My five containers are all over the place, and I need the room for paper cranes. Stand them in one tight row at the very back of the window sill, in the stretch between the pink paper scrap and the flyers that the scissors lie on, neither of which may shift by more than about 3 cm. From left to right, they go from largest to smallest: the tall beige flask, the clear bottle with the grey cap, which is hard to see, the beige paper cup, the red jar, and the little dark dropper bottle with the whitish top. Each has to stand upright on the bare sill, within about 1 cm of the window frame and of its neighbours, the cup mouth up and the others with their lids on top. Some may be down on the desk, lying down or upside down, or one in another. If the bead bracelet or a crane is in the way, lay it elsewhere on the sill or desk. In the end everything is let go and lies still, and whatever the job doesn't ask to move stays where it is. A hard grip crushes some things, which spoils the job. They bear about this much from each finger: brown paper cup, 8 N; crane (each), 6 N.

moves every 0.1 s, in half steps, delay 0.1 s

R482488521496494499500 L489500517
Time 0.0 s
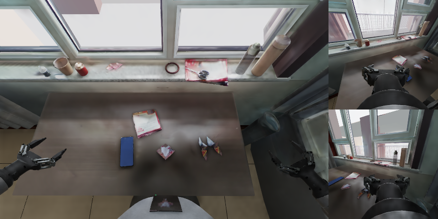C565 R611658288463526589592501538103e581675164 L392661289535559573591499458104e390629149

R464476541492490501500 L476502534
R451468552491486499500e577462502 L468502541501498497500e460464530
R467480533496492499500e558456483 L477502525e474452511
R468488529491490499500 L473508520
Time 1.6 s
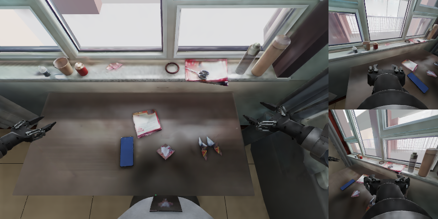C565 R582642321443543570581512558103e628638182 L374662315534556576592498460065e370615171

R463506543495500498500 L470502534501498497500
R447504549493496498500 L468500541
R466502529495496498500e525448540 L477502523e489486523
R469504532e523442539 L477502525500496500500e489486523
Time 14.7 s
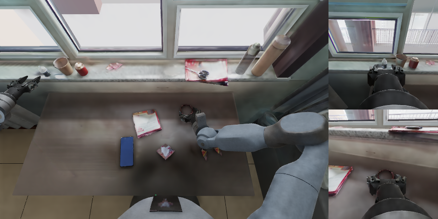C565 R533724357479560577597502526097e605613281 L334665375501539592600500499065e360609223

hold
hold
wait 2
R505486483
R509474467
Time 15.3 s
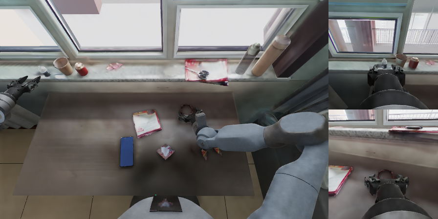C565 R533723356479560577597501526100e606611280 L334665375501539592600500499065e360609223

R509448465
R504430471
R499448485
R497484492
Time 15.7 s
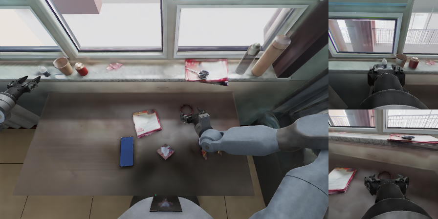C565 R534712351478559578597502526100e611606277 L334665375501539592600500499065e360609223

R502502495
R503502497
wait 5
L499512528
L499522551
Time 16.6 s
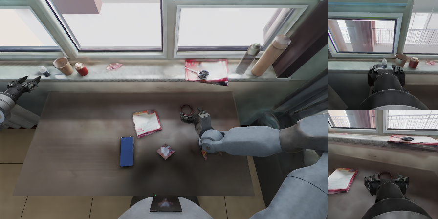C565 R534713350478560577597502526100e611605276 L333666377501538592600499499065e361610226

L501520538
L491516527
L487518528
L500516534
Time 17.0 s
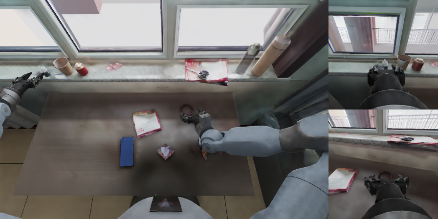C565 R534713350478560577597502526100e611605276 L334669386501538592600499499065e363610235

L494512519
L492510513
L495510515
L499508515
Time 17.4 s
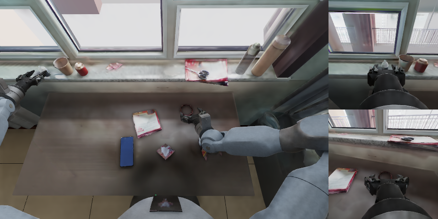C565 R534713350478560577597502526100e611605276 L334671390501539592600499499065e364612240

L498506511
L496504508
L499504509
L499504509e505492515
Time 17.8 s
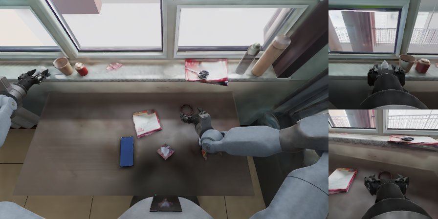C565 R534713350478560577597502526100e611605276 L334672392501539592600500499065e365612244

L499504509e506492517
L498500507
L498496505500498500494
L498498501500498500494
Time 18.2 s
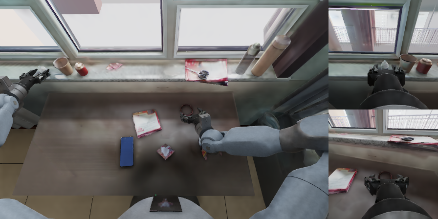C565 R534713350478560577597502526100e611605276 L333673393501539592600500500063e366611246

L500498500500500500487
L503498501500502500487
L502498499500500500487
L498498501500500500487
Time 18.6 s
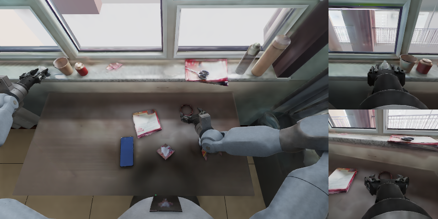C565 R534713350478560577597502526100e611605276 L333673394500539592600500500047e366611246

L502500499500500500487
L500502500500500500487
L502502499500500500487
L500500500500500500487
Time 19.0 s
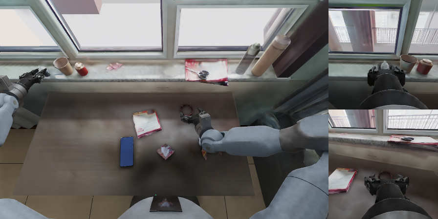C565 R534713350478560577597502526100e611605276 L333673394501539592600500500037e366611246

L500500500500500500494
L500500500500500500494
L500500500500500500494
L500500500500500500504
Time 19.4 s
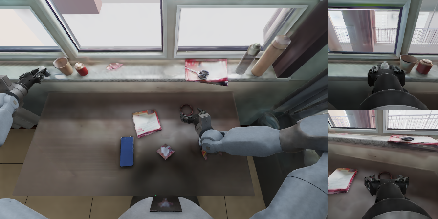C565 R534713350478560577597502526100e612604275 L333673394501539592600500500037e366611245

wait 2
R515486505 L510472492
R532472512503500501500 L519446487
R528472513 L521446493
R522478509503502501500 L543470484502504499500
R520476508 L559484468
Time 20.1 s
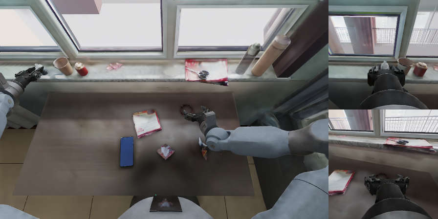C565 R540708352478559578597502525100e616602271 L337665390500539592600500500037e364608238

R527472511504502501500 L569486460501506497500
R518480508 L558488477501506497500
R517482507502500499495 L556486478502506499500
R520478508502500499495 L561484467
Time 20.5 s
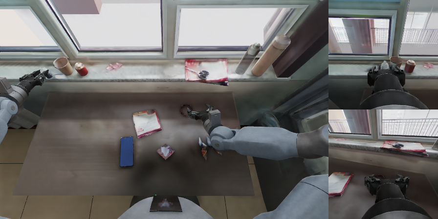C565 R544704354479557579597501525099e619599267 L347664383502539592600500497037e361608228

R526472512503500501494 L567484461
R515482507501500502494 L555486476502506499500
R520480510503502501494 L559484481502506499500
R522478509503500501494 L561486476500504500500
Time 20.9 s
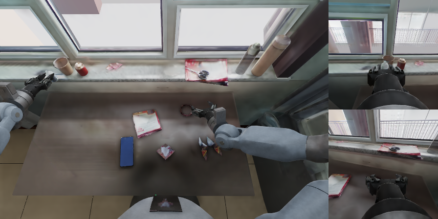C565 R549700355479556580597501524092e622597263 L356663377504539592600500496037e360609220

R527474511503502501494 L577484472
R518480508502502499494 L557486481
R515480507502500499494 L560488489502504499500
R522478507503500501494e519500470 L567490491502504499500
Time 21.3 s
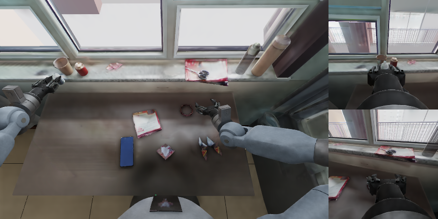C565 R553696357480555581597501524084e625596259 L368661372505540592600500495037e360609215

R527472511e520500467 L582490492502506499500
R519480510 L557492494
R517476513504500501500 L557492499
R523476511 L565492502
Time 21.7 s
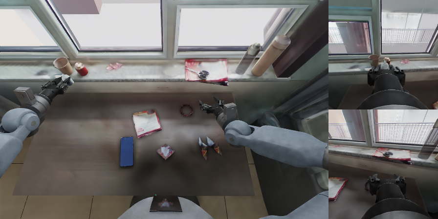C565 R557692358479554582597501524081e628595253 L379661371506539592600500493037e360609215

R528472513504502501500 L584494504501506497500
R520480510 L563496503501506497500
R520482510 L555498504
R525478510503502501500 L565500508
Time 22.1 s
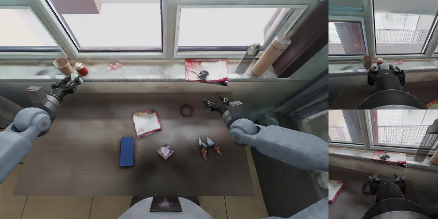C565 R562688359479553582597501524081e630595249 L391660371508539592600499492037e360609218

R529470515 L584500510500506500500
R520482508 L559502504
R520480510 L553504506
R525478510503500501500 L564506511
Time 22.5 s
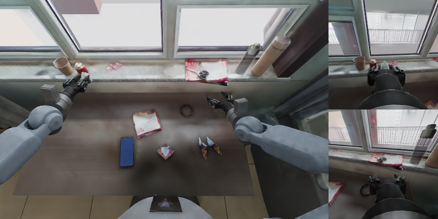C565 R566684361480552583597501523081e632595245 L403660373509538592600500491037e360608224

R531470514 L583504512
R522480509502502499500 L556504507
R521478511504502501500 L553504511500504500500
R523478511 L559504517
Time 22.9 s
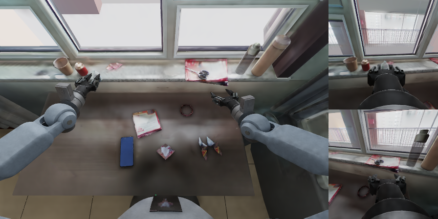C565 R570679363480550584597501522081e633595240 L416661376510539592599500489037e362607233

R530474513 L574502518
R520478510504502499500 L553500511
R520478510 L553500513
R522478509503500501500 L560502519500502500500
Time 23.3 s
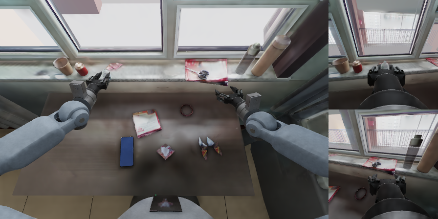C565 R575676364481549585598501521081e635595236 L428662379510539592599500489037e365606242

R528472513 L575502524
R523480511 L545500518
R521478511504502501500 L545502518
R523474511 L553502523
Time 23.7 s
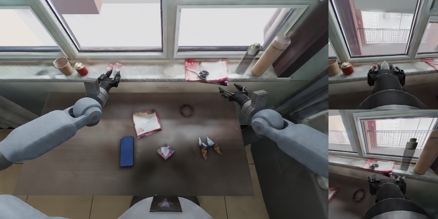C565 R579672366481548586598501521081e636596233 L440663382511539591599500488037e370606253

R530470513 L571500525499502498500
R521476511504502501500 L545500518
R521476511 L544500520502502499500
R523476511 L554504525
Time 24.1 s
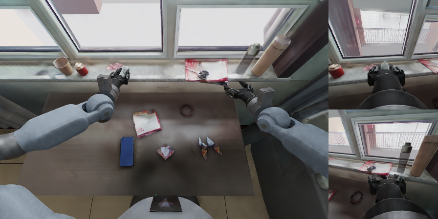C565 R584668367481546587598501521081e637597230 L451663386513539591599500486037e375606262

R531468514504502501500 L569504526
R521474511 L543500518
R520478510 L544500520
R523472511503500501500 L552502526
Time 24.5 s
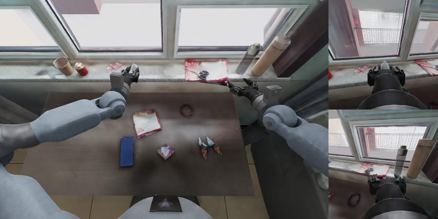C565 R588664369482546587598501520081e637598227 L462664391513539591599500486037e383607271

R531466514 L572502527
R521476511504502501500 L542502521
R521476511 L542502521500502500500e531516527
R525474510 L552502526e539518533
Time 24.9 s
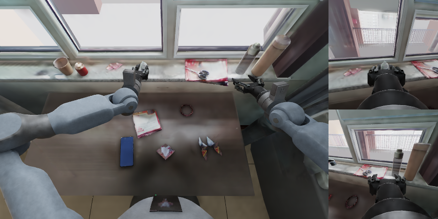C565 R593660370482544588598501520081e638598225 L474665395514539591599500485037e391608279

R531468514504502501500 L569502526
R521474511 L544500520
R520478510 L540502522
R525472510503500501500 L552502526
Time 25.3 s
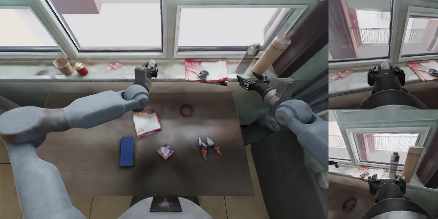C565 R597656372482543589598501519081e638599223 L485666399514539591599500484037e400611286

R533466514504502501500 L571504525
R523476511 L544502520
R520476510504502501500 L538502522500500500500
R523472511 L550502527
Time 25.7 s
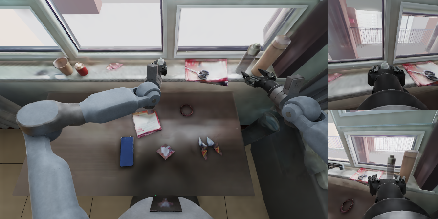C565 R601651374483541590598501518081e638600222 L497667403515539591599500484037e410612291

R530470513 L565502527
R523474511504500501500 L544502520
R520480508 L532502518501500497500
R517482507 L530502519
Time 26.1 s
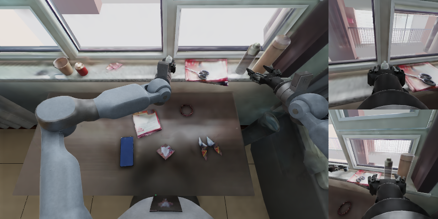C565 R606648375483540590598501518081e638600221 L507667407516539591599500483037e419613295

R515480507 L533502516e536496510
R513482508503502501500 L526500512e531494508
R511486507 L519498512
R508488505 L514496510
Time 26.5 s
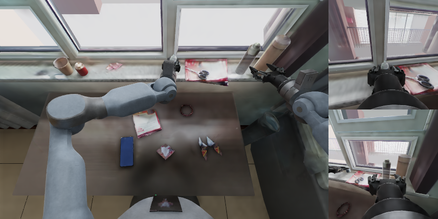C565 R608646376483539590598501518081e638600221 L514668409516539591598499482037e425613297

R506488504 L512498509
R505490502 L509500507
R505490502 L510500505
R506490504 L510500505
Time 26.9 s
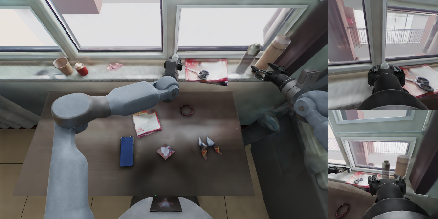C565 R609645376483539590598501518081e638600221 L516668410516538591598500483037e428614297

R506490504 L510500505
R504490505503500501500 L510500505
R501490504 L505500502
R501492502
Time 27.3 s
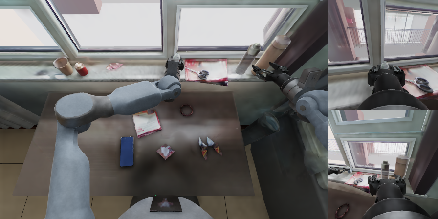C565 R610644377483538591598501518081e638600221 L518668411516538591598500483037e429614298

R501494502
R501494502
R501494502
hold
hold
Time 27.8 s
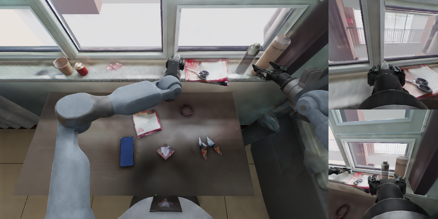C565 R610643377483538591598502518081e638600221 L518668411516538591598499483037e430614298

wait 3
L500508506
L502512512
L502514512
L502510510
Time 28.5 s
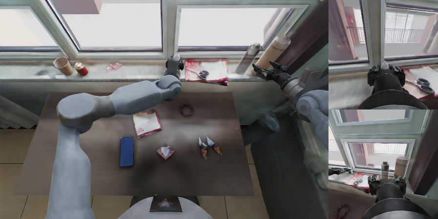C565 R610643377483538591598502518081e638600221 L518670412517539591598499483037e430615298

L500508506
L501508504
L503510501
L501510502
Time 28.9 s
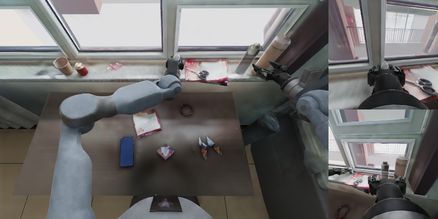C565 R610643377483538591598502518081e638600221 L518671413516539591599499483037e431616298

L501510502
L503508501
L502504499
L502502499
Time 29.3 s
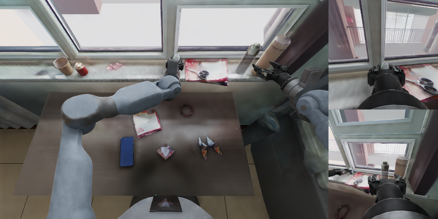C565 R610643377483538591598502518081e638600221 L518672414516539591599499483037e432617298

hold
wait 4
L502502499500500500516
L502502499500500500516
L500500500500500500512
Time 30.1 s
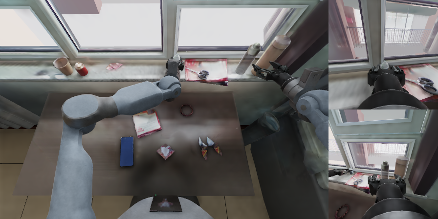C565 R610643377483538591598502518081e638600221 L518673414516539591598499483048e432617298

hold
hold
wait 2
L495490481
L492484467
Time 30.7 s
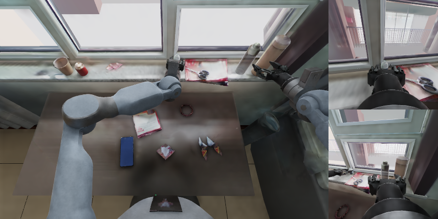C565 R610643377483538591598502518081e638600221 L517673413516539591599499483051e431616298

L500484470
L505462473
L501436474
L505446483
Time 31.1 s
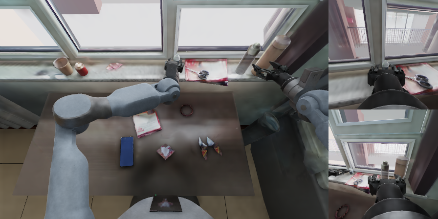C565 R610643377483538591598502518081e638600221 L515666408515539591599499484051e427614297

L509480490
L502504495
hold
hold
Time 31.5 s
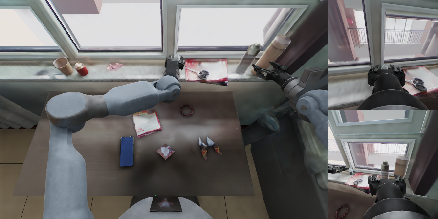C565 R610643377483538591598502518081e638600221 L516663406516538591598499483051e423611296

L501502497
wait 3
L473498489
L444496480
L430490477
L464488483
L467490480
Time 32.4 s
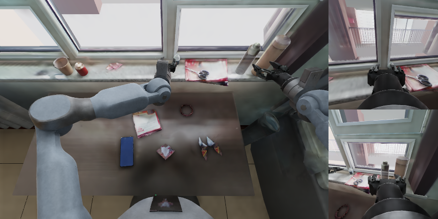C565 R610643377483538591598502518081e638600221 L504663403516539591599499484051e414610293

L451488477
L430488477
L464488483
L468490482500502500527
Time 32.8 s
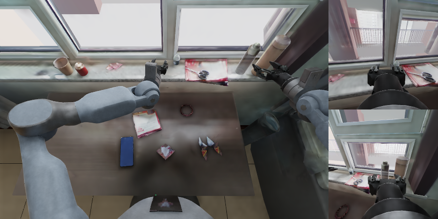C565 R610643377483538591598502518081e638600221 L493662399515539591599499484051e403608288

L453488477502502499527
L430488477503500501518
L463492481500502500505
L466490483
